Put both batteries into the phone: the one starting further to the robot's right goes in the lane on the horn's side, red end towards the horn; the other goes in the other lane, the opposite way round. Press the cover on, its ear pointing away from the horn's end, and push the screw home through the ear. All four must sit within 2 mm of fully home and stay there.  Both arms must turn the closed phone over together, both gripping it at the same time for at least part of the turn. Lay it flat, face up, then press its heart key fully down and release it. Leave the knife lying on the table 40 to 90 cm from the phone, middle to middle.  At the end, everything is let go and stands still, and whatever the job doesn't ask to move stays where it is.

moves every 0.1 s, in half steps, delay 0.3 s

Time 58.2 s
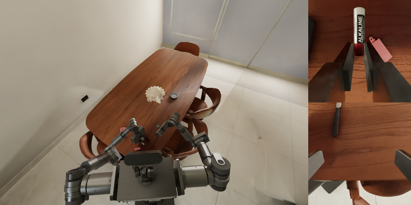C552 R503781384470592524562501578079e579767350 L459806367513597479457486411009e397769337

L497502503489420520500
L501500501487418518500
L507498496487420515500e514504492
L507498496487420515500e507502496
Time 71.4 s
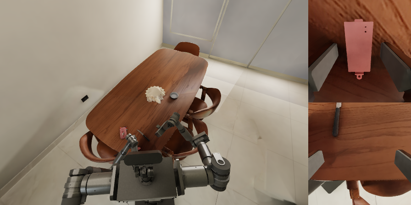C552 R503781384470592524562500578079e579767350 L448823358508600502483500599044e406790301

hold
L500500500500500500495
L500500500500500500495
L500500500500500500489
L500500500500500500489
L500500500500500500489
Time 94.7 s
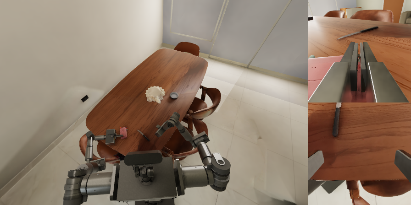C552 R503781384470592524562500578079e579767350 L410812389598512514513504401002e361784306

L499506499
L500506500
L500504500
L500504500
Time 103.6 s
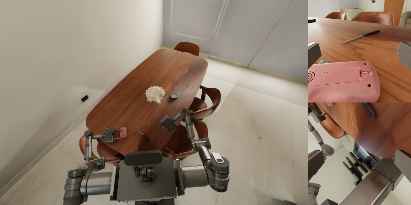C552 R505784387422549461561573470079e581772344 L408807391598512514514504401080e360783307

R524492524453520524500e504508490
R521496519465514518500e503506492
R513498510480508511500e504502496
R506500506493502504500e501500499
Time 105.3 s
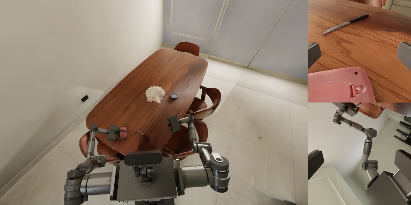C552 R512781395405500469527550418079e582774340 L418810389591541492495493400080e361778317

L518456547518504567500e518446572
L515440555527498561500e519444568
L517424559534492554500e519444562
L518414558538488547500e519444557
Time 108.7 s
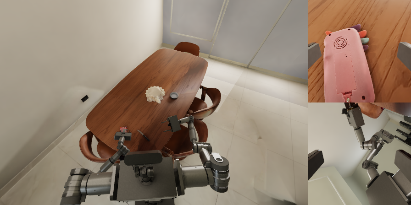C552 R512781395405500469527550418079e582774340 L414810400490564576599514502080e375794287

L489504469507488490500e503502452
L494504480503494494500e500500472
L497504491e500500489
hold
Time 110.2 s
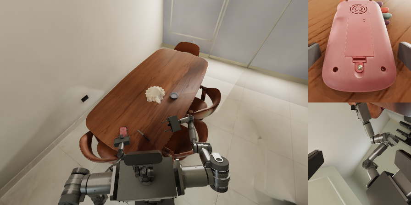C552 R512781395405500469527550418079e582774340 L409819394484557581598500519080e376796270

L499500501503500500494
L499500501503500500494
L499500499500500500487
L499500499500500500487
L500500500500500500487
L500500500500500500487
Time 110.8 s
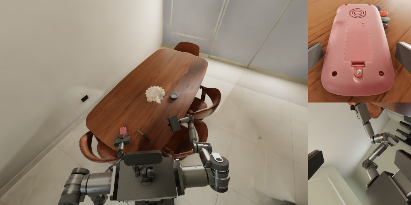C552 R512781395405500469527550418079e582774340 L409819395485556582598499519072e376796270

L500498500500500500494
L500500500500500500494
L500466500500500500494
L500430500500500500504
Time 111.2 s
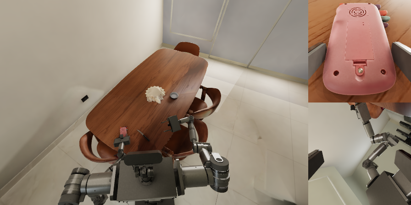C552 R512781395405500469527550418079e582774340 L409819395485556581598499519066e376796270

L503450503
L504484504
hold
hold
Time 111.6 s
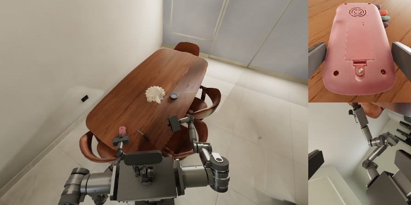C552 R512781395405500469527550418079e582774340 L408811394484556581598500519066e376796271

hold
L503498503e499500501
L507492510504504501500e497500503
L515482521510510501500e493498504
L522474531513512501500e490498507
L528466540517514503500e489498514
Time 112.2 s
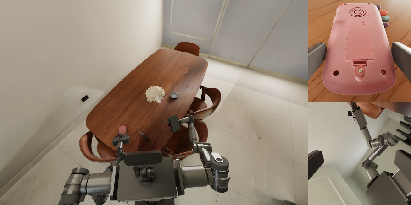C552 R512781395405500469527550418079e582774340 L409810395485556582598499519066e377796273

L535460544521520504500e486498514
L544454544524524504500e482496515
L552450544524526504500e480496520
L558446541525528506500e480494523
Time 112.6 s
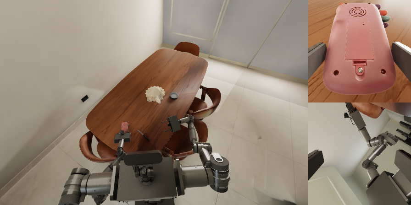C552 R512781395405500469527550418079e582774340 L415803402494546589600499508066e375796275

L563442536528530506500e479494524
L571444526530534507500e476492524
L575446516528536509500e476492524
L576452506527538510500e477492525
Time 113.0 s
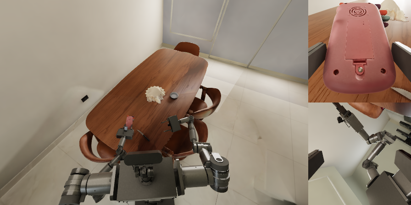C552 R512781395405500469527550418079e582774340 L428792411513527595599502486066e371795278

L579456498527540510500e476490527
L575466485524540510500e476490527
L572474474523540511500e474488525
L568482466523540511500e474488525
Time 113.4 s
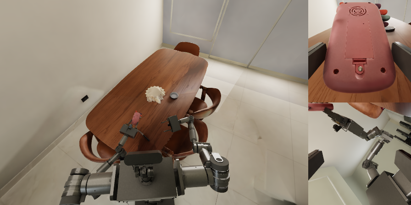C552 R512781395405500469527550418079e582774340 L446780414540508592591514460066e366793283

L561490459520540511500e477488525
L551500455517538514500e476488524
L546504449515536513500e476486524
L537508449513534510500e479488521
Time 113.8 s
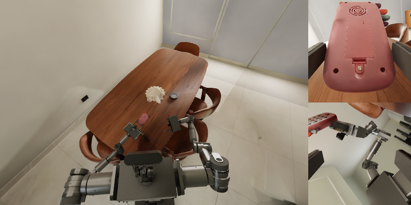C552 R512781395405500469527550418079e582774340 L462774406567496575572529437066e361791289

L529514449510532510500e482488518
L520518452510530510500e483490517
L513518456507526510500e486490514
L507516462504520507500e487492510
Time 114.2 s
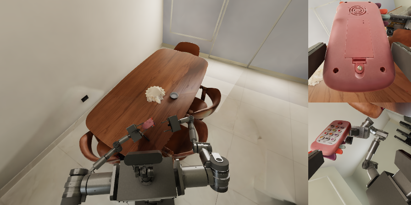C552 R512781395405500469527550418079e582774340 L472776395585496553549542424066e357789293

L504512470504516504500e490494510
L502510479503512506500e493494507
L499506490501506504500e496496504
Le499498501
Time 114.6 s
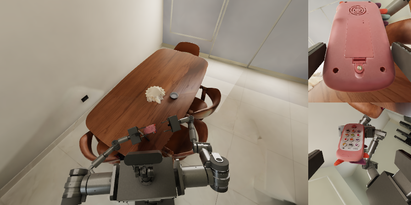C552 R512781395405500469527550418079e582774340 L475779385593499536532548418066e354787295

hold
hold
hold
hold
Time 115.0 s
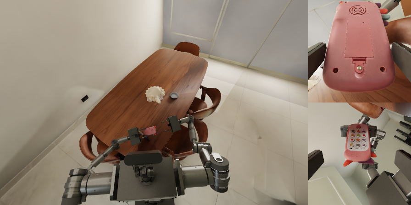C552 R512781395405500469527550418079e581775340 L475780383595500532527550418066e353786296

R448502487e477514483
R353498457e437532456
R335492438e427534449
R414494459e461516471
R480500486
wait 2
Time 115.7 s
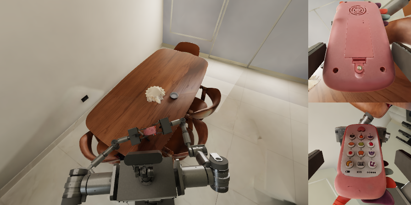C552 R489780388405500469527550418079e573779334 L475780383595500532527550418066e353786296

hold
R476502493e487502496
R434506478e466504486
R427504474e460504483
R462500481e477500491
R492498494
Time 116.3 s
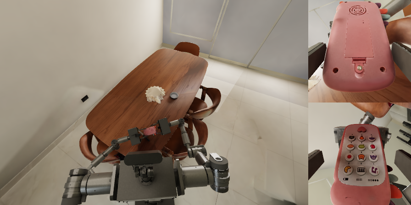C552 R485780387405500470526550418079e571779332 L475780383595500532527550418066e353786296

hold
hold
hold
R500502500501498499494
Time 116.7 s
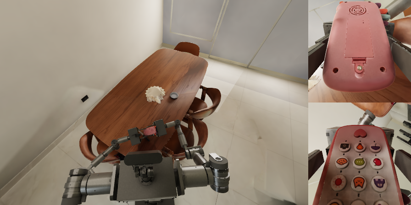C552 R477780384405499469526551418079e566780330 L475780383595500532527550418066e353786296

R500502500501498499494
R500500500500500500488
R499500499500500500488
R500500500500500500488
R500500500500500500494
R500500500500500500494
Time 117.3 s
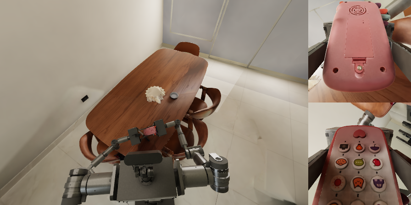C552 R477780384405500469527551418067e566780331 L475780383595500532527550418066e353786296

R500500500537500512494 L500500500538502513500
R500500500576500523504 L500500500576502526500
R500500500582500526500 L500498503582500526500
R500500500580500527500 L501498501582500526500
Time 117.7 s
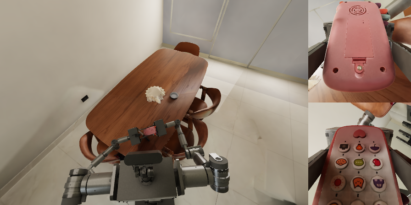C552 R477780384405500469525557422067e566780331 L475780383595501531526556421066e354786296

R500500500582500526500 L501498501582500526500
R500502500582502526500 L501498501582500526500
R500502500580500527500 L501498501582500526500
R500502497582500526500 L501498501582500526500
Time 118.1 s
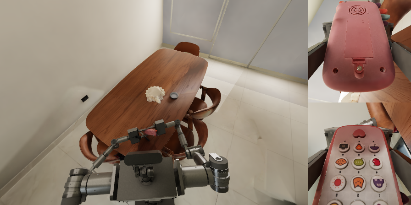C552 R477780384405500469508596474067e567780331 L475780383595501531508596472066e359789293

R500500500582500526500 L501498501582500526500
R500500500580500527500 L500498500582500526500
R500500500580500527500 L500498500580500524500
R501500499582500526500 L501498501582500526500
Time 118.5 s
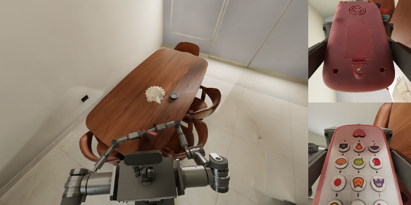C552 R477780384405500469487591539067e568780330 L475780383595502531486592537066e365791290

R500502500544500513500 L501498501544500513500
hold
hold
hold
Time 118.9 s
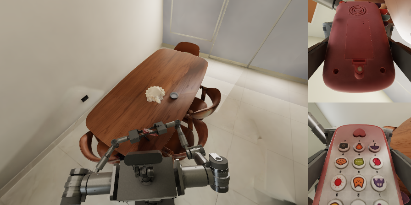C552 R477780384405500469473550582067e569781330 L475780383595501531472551581066e369793288

L500500500500500500515
L500500500500500500515
L500500500500500500505
hold
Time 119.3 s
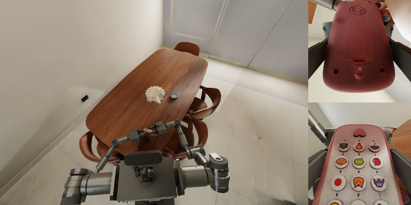C552 R477780384405500469473549583067e569781331 L475780384595501531472550582071e370793288

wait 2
R520482506 L479484493
R540466512 L460466486
R548462517 L453464484
R548462517 L452466486
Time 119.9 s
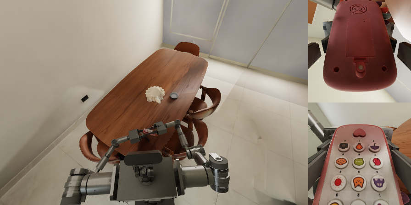C552 R477780384405500469473550583067e569780331 L474779383595501531473550582080e369793288

R528478511 L470482493
R508496506 L492498497
hold
hold
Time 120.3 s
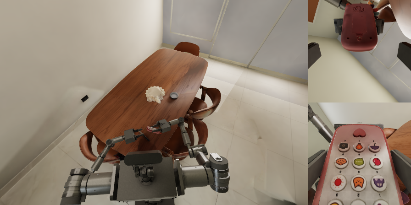C552 R486773386405501468473550582067e573780333 L466771381595500531473550582080e362791286

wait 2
R501508513500506497500e504502499
R511532551503518489500e513500501
R529564598507532479500e524496510
R556586642511544472500e537492514
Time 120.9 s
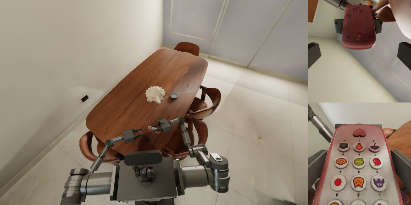C552 R487773387405501469474549583067e575780333 L465771380595501531472550582080e361791286

R591604669514552463500e545490517
R628610683519558456500e551488517
R660604682521558453500e554488514
R684590666521552453500e552484516
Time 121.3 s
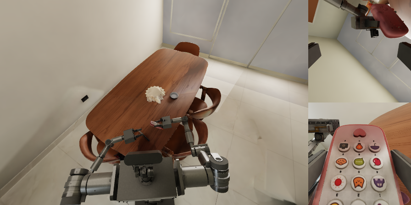C552 R495788411402520497506545589067e580779335 L465771380595501531472550582080e361791286

R692570642521546456500e548484514
R678548614520540461500e542488509
R644532580514528469500e531490506
R587516543509516483500e518492504
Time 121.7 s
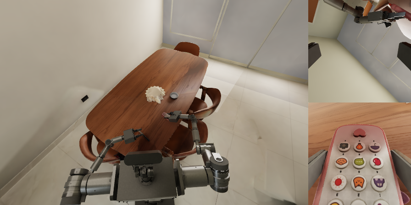C552 R529810449422548541555520581067e590776338 L465771380595501531472550582080e361791286

R532502516503506494500e508498500
R507502501
hold
hold
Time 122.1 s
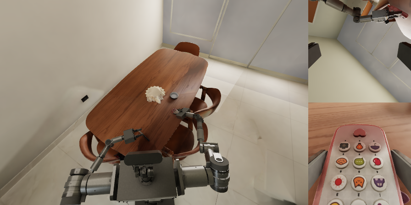C552 R555816464441556559571500571067e596774339 L465771380595501531472550582080e361791286

hold
R500502500
R500504500
R499504499
R499506499
R499506499
R499506499
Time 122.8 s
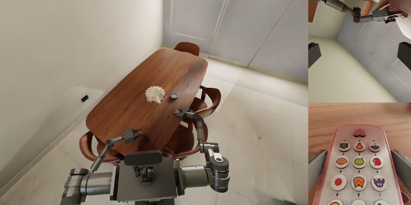C552 R555816464442556559571500571067e596774339 L465771380595501531472550582080e361791286

R499506499
R499506499
R499506499
R500506500
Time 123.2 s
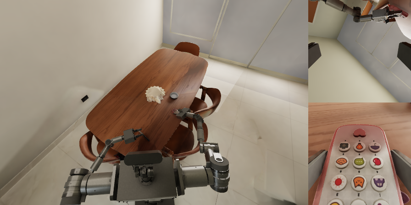C552 R556817464442556559571500571067e596774339 L465771380595501531472550582080e361791286

R500506500
R499506499
R499506499
R499506499
